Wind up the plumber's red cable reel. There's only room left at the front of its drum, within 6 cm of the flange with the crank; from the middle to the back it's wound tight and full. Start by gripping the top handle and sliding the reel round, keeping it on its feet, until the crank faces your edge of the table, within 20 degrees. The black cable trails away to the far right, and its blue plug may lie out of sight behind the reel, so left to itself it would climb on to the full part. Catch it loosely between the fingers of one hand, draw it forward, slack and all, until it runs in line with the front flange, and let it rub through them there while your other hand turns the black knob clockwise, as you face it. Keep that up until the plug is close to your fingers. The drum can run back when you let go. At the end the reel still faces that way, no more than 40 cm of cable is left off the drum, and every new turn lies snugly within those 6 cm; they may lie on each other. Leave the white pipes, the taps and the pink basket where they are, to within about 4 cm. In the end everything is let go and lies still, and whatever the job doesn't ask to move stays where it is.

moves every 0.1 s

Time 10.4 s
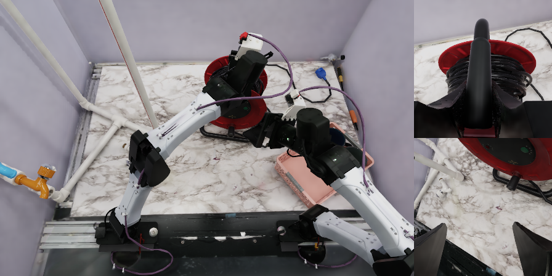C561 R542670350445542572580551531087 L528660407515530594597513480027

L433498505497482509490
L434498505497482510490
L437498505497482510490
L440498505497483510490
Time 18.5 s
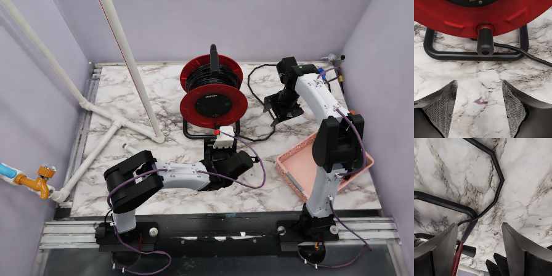C561 R565707387501600508539506408058 L512714364499532595600506499058

L499498500
L499498501
hold
hold
hold
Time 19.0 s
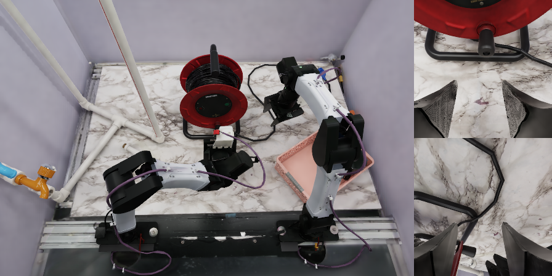C561 R565707387501600508539506408058 L512714364499532595600506499058

R497514495498502500489
R495528489496504500489
R495531488496505500492
R495538484494506500491
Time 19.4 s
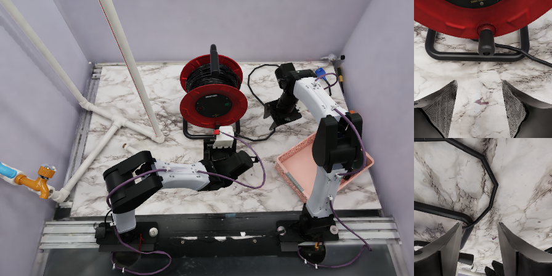C561 R565713384502600503535502406046 L512714364499532595600506499058

R491537486496507500492
R490533488497506501494
R490533488497506501492
R491530491497505501493
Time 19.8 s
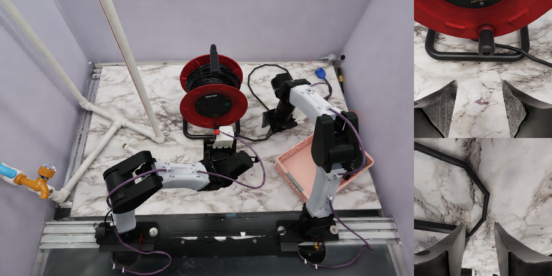C561 R564722381503600499529498404035 L512714364499532595600506499058

R491529491497505501494
R491527490497504501500
R491520491497502501500
R492516493
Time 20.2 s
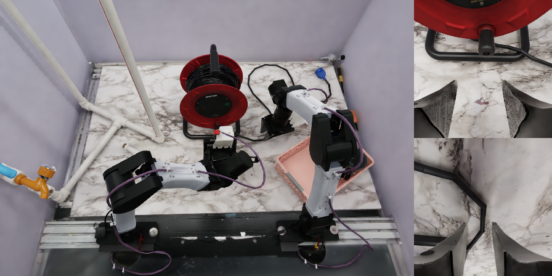C561 R563729379503600497525496403032 L512714364499532595600506499058

R493514494
R494515493
R494516491
R494516491
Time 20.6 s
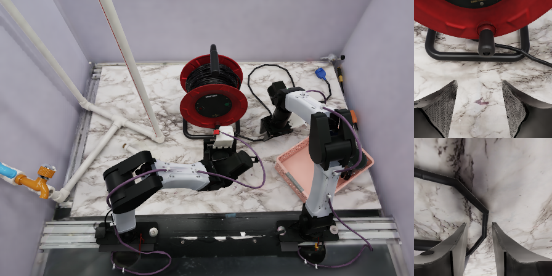C561 R563731380503600497525496403032 L512714364499532595600506499058

R494516492
R494515492
R494512492499499501488
R494509491498499501488
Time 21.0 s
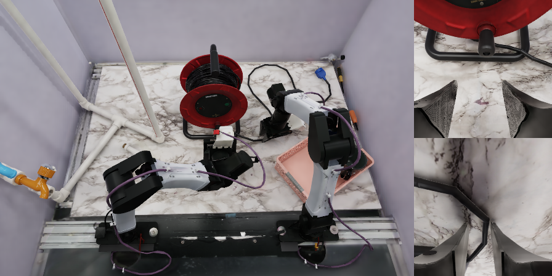C561 R563734380503600497525497403025 L512714364499532595600506499058

R494506491498499501491
R495505492
R494505492
R494505492
R495505492498499501487
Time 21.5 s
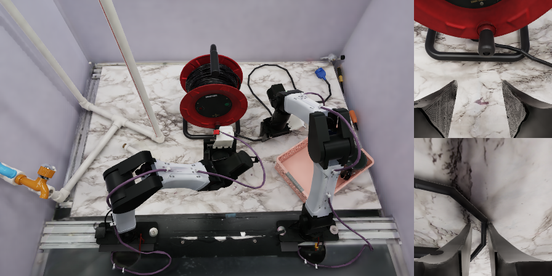C561 R563734379503600497525496403019 L512714364499532595600506499058

R495505493499499501487
R495505494499500501490
R495505496
R495505497
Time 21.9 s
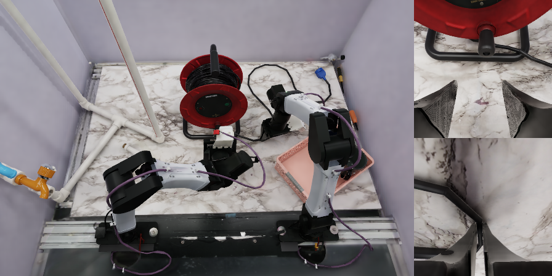C561 R563734379503600496525496403008 L512714364499532595600506499058

R495505497
R495505497
R495505497
R495505497
R495505497
R495505497
R495505497
R495505497
R495505497
R495505497
R495505497
R495505497
R495505497
R495505497
R498493499499498501500 L502503510
R500482502 L505506520
R502477509499497501500 L506508527
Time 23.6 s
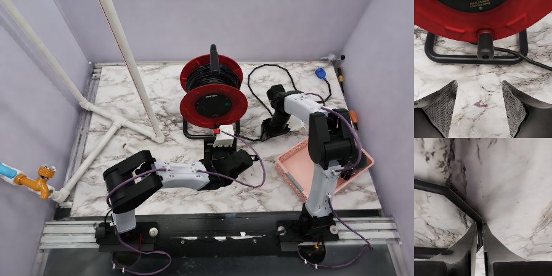C561 R563733379503600496524496403008 L512713366499530595600505500058

R503473518500496501500 L507513532499501501500
R505478524500495501500 L507517529498503501494
R508487523499495501500 L508518525498504501494
R509499517497495501500 L508517524498504501494
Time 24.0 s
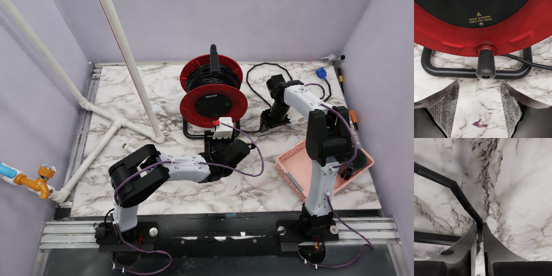C561 R562729386502600499527498404008 L511715374498530595600506501053

R510505513497495501500 L508516523498503500500
R508503508498496501500 L507514518498503500500
R505501504499496501500 L506513516498503500500
R504499503500496501500 L506513515498503500500
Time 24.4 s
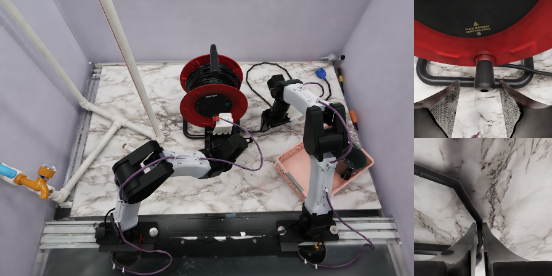C561 R564732388503600496530495405008 L512716379498530595600506500051

R503499504501497501500 L506514515498503500500
R503499504501497501500 L506514514497502500500
R503499503500498501520 L505514511497502500495
R503499503500498501520 L506512510498502500495
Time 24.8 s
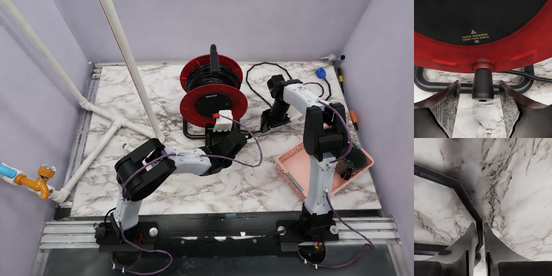C561 R564733388503600496531495405018 L512717382499530595600505500049

R503501503500498501516 L505513507498502501486
R503503503 L504513506498502501489
R504503503 L504512505497502500460
R504503503 L504511505498502500463
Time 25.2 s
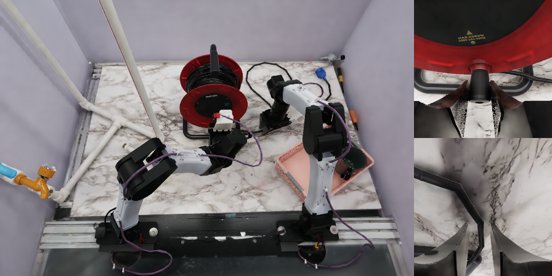C561 R564733388503600496531495405027 L512717382499530595600506499027

R504502502 L503511505498501500473
R504502500 L503511505498501500474
R504502500 L503511505498501500474
R504501499 L502511504
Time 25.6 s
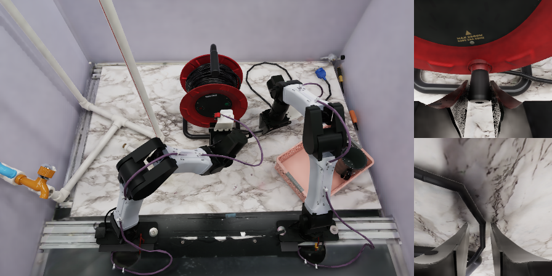C561 R564734389503600496531496405027 L513717383500530595600505499027

R503501499 L501511503
R503500500 L500511503
R501500499 L499511502
L498511502
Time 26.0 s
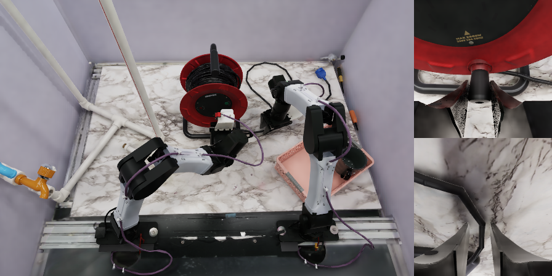C561 R565734389502600496532496405027 L514717383500529596600504499027

L497511501497501502490
L497511501497501502490
L497511501497501501490
L497511501497501502490
L497511501497501502490
L497511501497501502514
L497511501497501501512
L497511501497501501511
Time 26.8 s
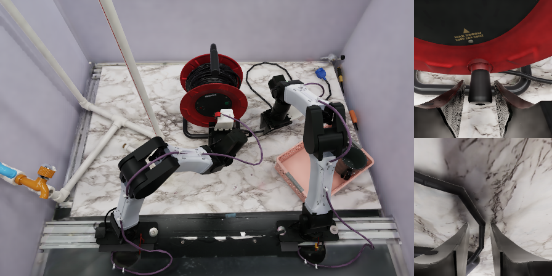C561 R565734389502600496532496405027 L513720384500531595600505498038

L498506499
L501499496
L501497495
L501497496
L501497498
L501498499
L502497500
L502498500501499501493
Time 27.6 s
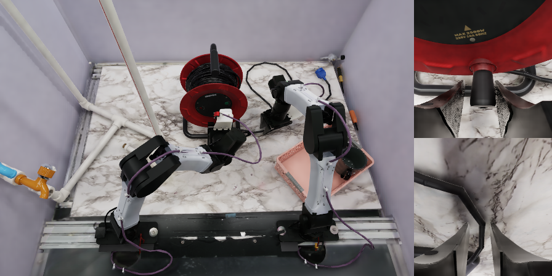C561 R565734389502600496532496405027 L513721385500532595600505498037

L502497500501499500493
L502497500501499500494
L502497500
L502497500
L501497500
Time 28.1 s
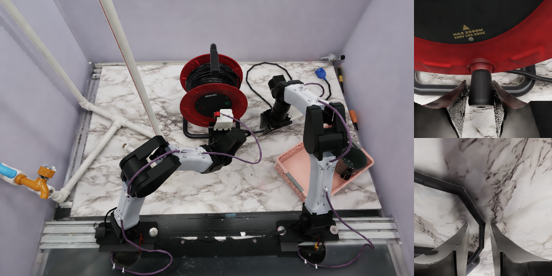C561 R565734389502600496532496405027 L513721385501533595600505497031

L501497500501499500469
L501497501501499500469
L500497502501499500474
L500498502501499500474
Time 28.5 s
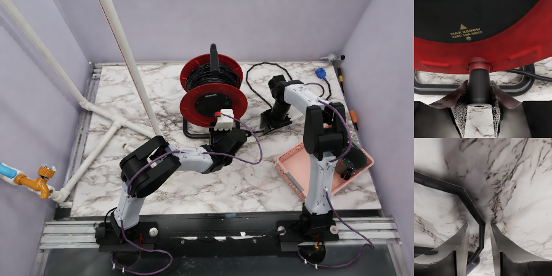C561 R565734389502600496532496405027 L513721384501533594600506497026

L500498502501499500474
L500498502
L499498501
L499498501
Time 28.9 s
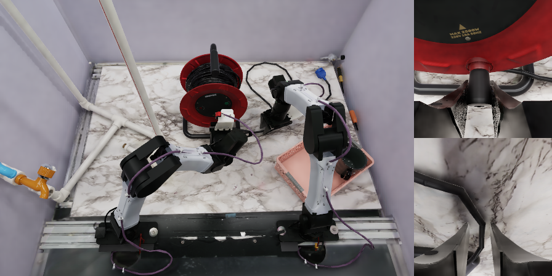C561 R565734389502600496532496405027 L514721384501533594600506497026

L499498501
L499498501
L499498501
L499498501
L499498501
L499498501
L499498501
L499498501
L499498501
L499498501
L484499499
L470501498
L458502495
L448495495
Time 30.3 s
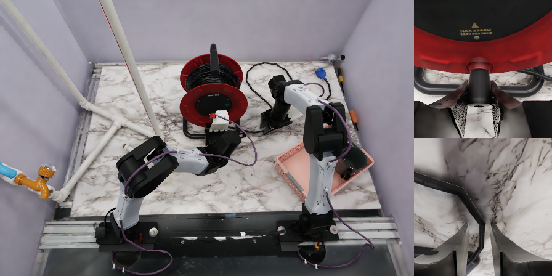C561 R565734389502600496532496405027 L507721384499530595600506499026

L448488496
L453483496498502500490
L460475497498503499490
L465469498498504498490
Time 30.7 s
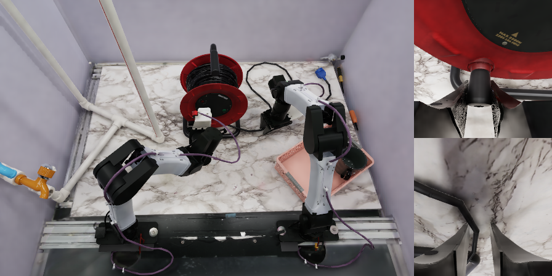C561 R565734389502600496532496405027 L493716384496531595600508501026

L468466498498504498490
L475461499499504498490
L481459500499505498490
L487459500498505498490
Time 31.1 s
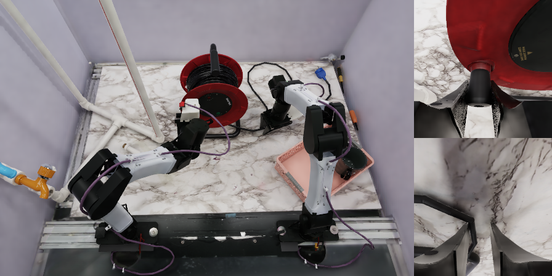C561 R565734389502600496532496405027 L484703384496530595600506502026

L495458501497505499490
L501457501496505499490
R503500500 L505456502497505499490
R503500500 L514457502497505498490
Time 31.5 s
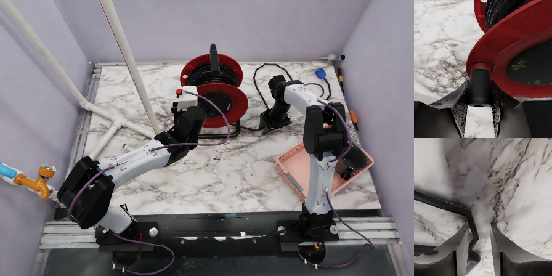C561 R564734389501600496532496405027 L484689386496529595600507502026

R503500499 L520460502497505498490
R502500499 L524464501496504499490
R502500498 L529472501496504500490
R503500498 L533479500495503501490
